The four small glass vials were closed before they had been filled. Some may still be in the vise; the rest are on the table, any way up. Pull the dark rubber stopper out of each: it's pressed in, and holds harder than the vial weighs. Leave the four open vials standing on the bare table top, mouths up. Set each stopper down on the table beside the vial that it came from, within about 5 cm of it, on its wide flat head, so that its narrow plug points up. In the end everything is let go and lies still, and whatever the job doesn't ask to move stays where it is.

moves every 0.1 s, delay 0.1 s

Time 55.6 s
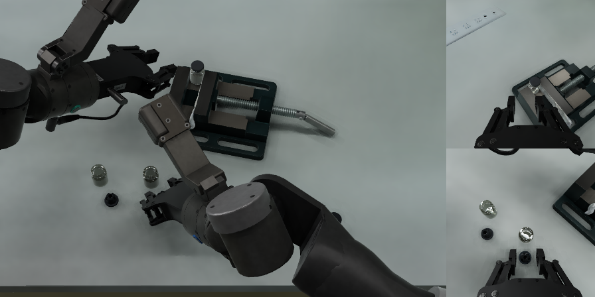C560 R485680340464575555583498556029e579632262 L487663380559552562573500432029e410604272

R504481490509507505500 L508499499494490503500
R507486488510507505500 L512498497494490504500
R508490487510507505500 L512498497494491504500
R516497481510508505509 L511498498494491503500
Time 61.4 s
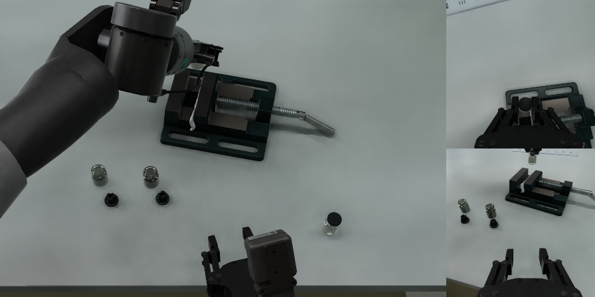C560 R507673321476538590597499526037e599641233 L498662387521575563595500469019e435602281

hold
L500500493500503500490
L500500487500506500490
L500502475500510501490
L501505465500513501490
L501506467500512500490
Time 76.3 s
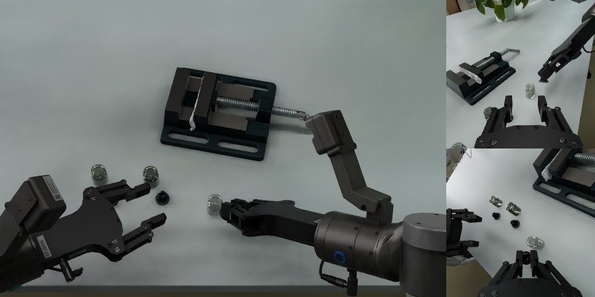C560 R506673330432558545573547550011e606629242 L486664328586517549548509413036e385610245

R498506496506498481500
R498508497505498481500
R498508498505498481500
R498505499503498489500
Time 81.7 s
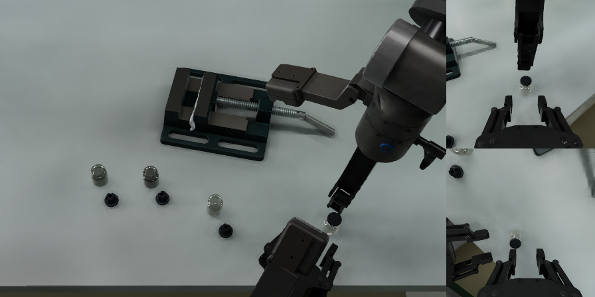C560 R543669332498600502557499582029e589568274 L537674321553538576582500443036e423637258

hold
R497504495 L503502503
R494507491 L506504506
R494513488 L510507510
R496516489e498502502 L512509512
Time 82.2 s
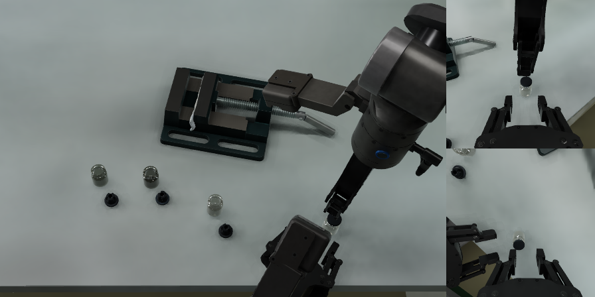C560 R542671330498600503557499582029e589568274 L539676323553538576582500443036e425637258

R498512492e495498502 L508505509
R501508497 L506503508
R501506500 L507504509
R501506499 L507504509
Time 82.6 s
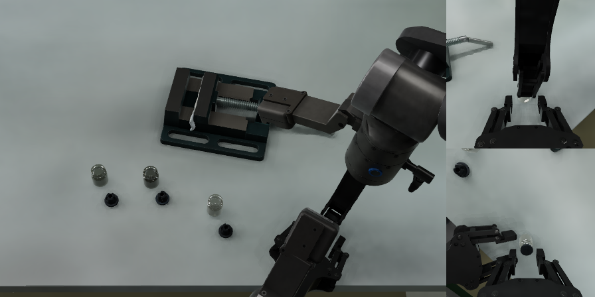C560 R541674328498600502557499582029e588569275 L541679326553538576582500443036e429638259

R501506499 L506502507
R501504499 L505501506
R501504499 L505502506
R501504499 L505502507
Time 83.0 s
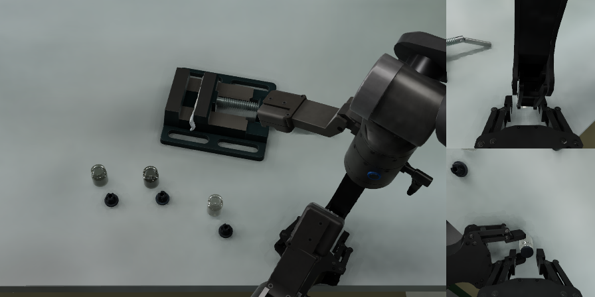C560 R541676328498600503557499582029e588569275 L543680328553538576582500443036e431638259

R501504499 L504501505
R501502499 L503500504
L503500504
R501501500500500500484 L502499503500500500464
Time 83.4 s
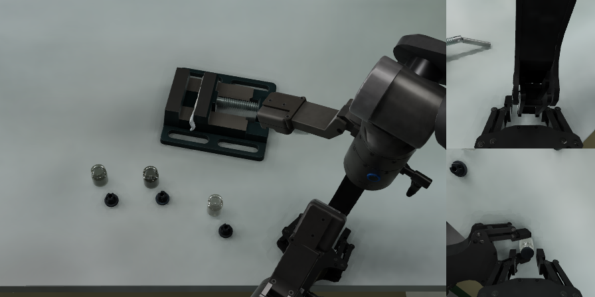C560 R541676328498600502557499582029e588569275 L544682330553538576582500443036e433638260

R501501500500500500484 L502498502500500500464
R501501500500500500489 L502498501500500500476
R500501499499500500495 L501498501501500500480
Re496497501 L501498502501500500480
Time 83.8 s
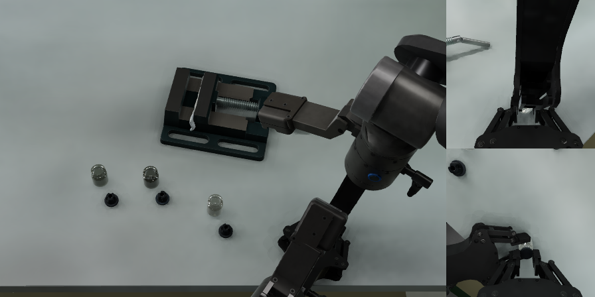C560 R542676328498600502557500582018e588569275 L544682330553538576582500443021e433638260

L501498502500500499480
R500501499500500500506 L501498501
L501498501
L501498501
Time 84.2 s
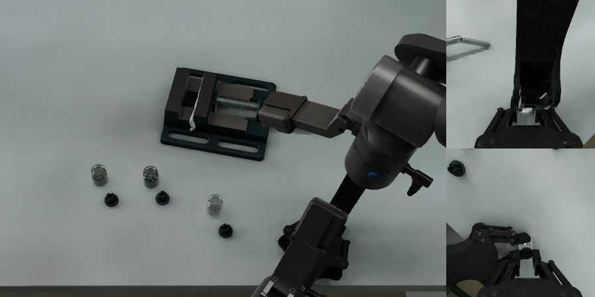C560 R542676328498600502557499582018e588569275 L544682330553538576582500443021e433638260

L501498501
L500498501
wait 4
R499499499
R499498499
R499495499 L500499500
R499492498
R499486498 L500502500
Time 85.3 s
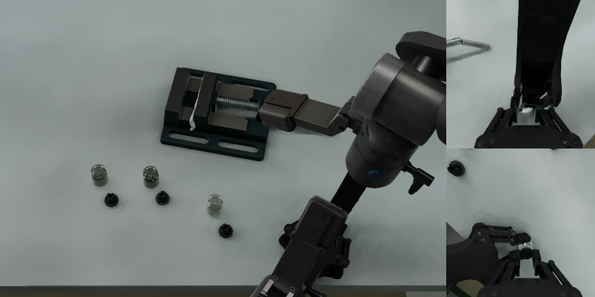C560 R542675328498600503557499582018e588568274 L545680330553537576582499443021e433638260

R498481498 L499504500
R498476498501499503500 L498505500500499501517
R499474498502499505500 L498504499500500501517
R503474502506499509500 L500500495499500501515
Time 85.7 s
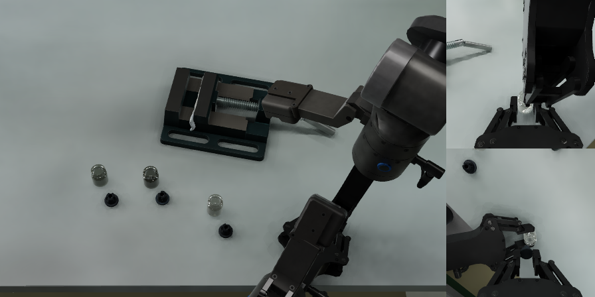C560 R542667327495600503557501582018e592564271 L544681331553537577582500443033e433638260

R503475502509498514500 L499498494
R505481500509498515500 L492489492498501497500
R504485499508498514500 L485483491497502495500
R502489499508498513500 L477478492494503491500
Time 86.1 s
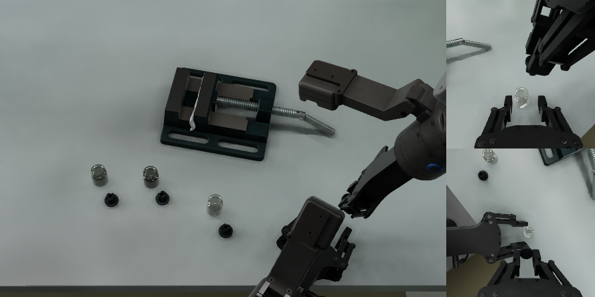C560 R543660327474596513554503584018e605564262 L541677328555538574582495442037e428637259

R501491500508498513500e529519475 L473477493492504488500
R501494500505499509500e521519482 L476482498494502491500
R498494501505499511500 L478485499493502490495
R495492502508498514500 L477484497491504487495
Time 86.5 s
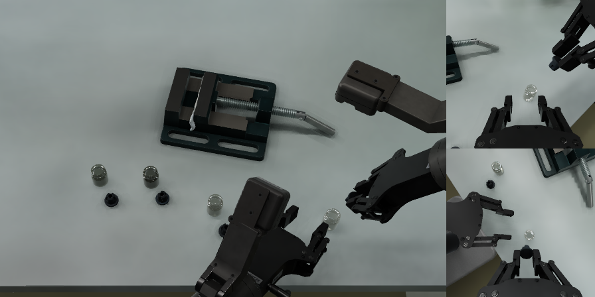C560 R543657327459589520551504586018e614570253 L533669325565536567576476439036e414634255

R497494502508499515500 L472485503490503486500e468494482
R495495502508498514500 L475486505490504486500e474496482
R493495503508498514500 L479488507490504486500
R491495504508498514500 L481488510490503486500
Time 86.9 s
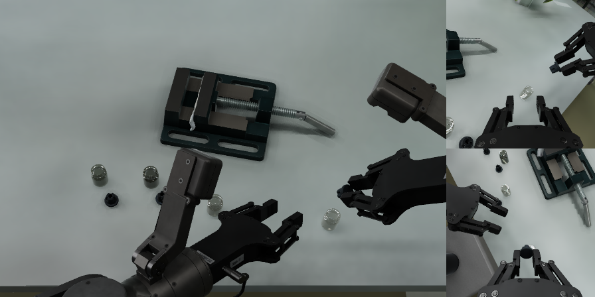C560 R540655328440575528547505588018e619575247 L525662326576530557564452440033e404631250

R490497504508498514500 L484490512489503486500
R490497506508499514500 L486491513489504486500
R490498506507499514500 L489492514490504487500
R490498507507498515500e501519501 L491492515490503487500
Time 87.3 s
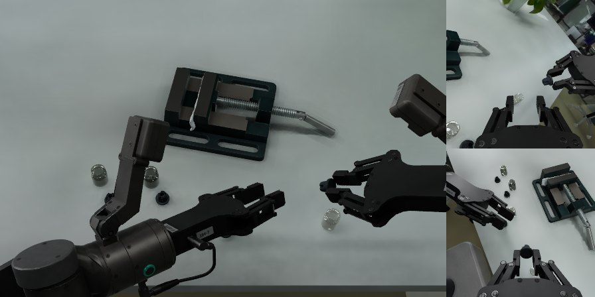C560 R535653329425557533543505590018e621580246 L520657330585520548547431445033e401630249

R491499507508498515500e499520503 L494492515490503486500
R492500506508499514500 L497492513490504486500
R495501504504500508500 L499497508494502492500
R495500504504500508500 L500497508494502492500
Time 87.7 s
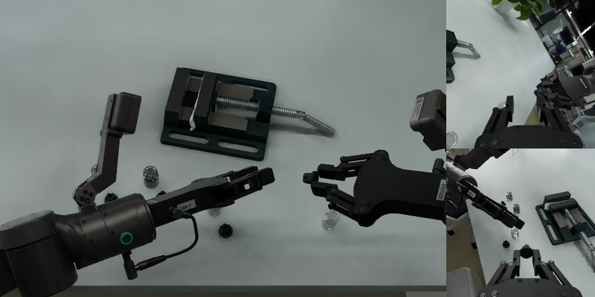C560 R531653330416541535540504592017e621586247 L518655334590511542533419452033e403630250

R494496506507499511500 L502495506492503489500
R497501504504499508500 L500497507494502492500
R497501504504499508500 L502497505494503491500
R495498505507499512500 L504496505491504488500
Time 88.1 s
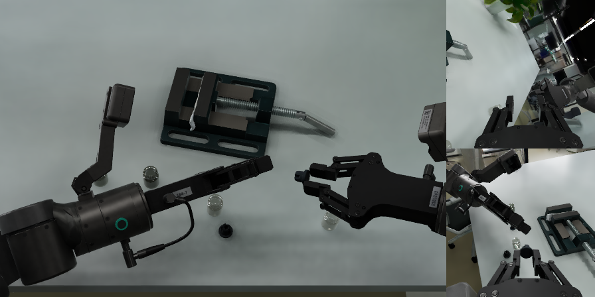C560 R528652331410525535537503593017e618591250 L519652336593501537517410460033e407632251

R498501503505499508500 L502499505493502492500e512509500
R499502503505499508500 L502499504494502491500e513509500
R498496505507499513500 L503499502491503487500
R498501503506499512500 L504503501490503488500
